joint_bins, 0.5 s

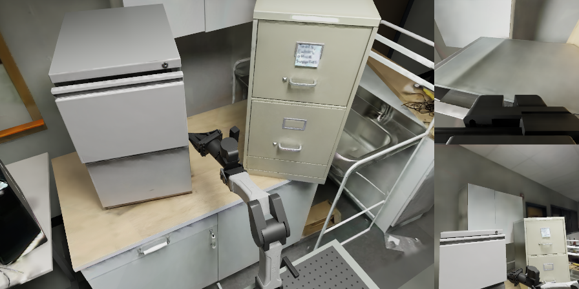R joints -8 101 77 34 -19 88, 545 26 371, 97 20 16, 18 -6 -98, 0. Camera -285 338 1163, 64 -33 -69, -47 -88 -1

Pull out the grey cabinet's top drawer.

132 97 100 120 120 126 0
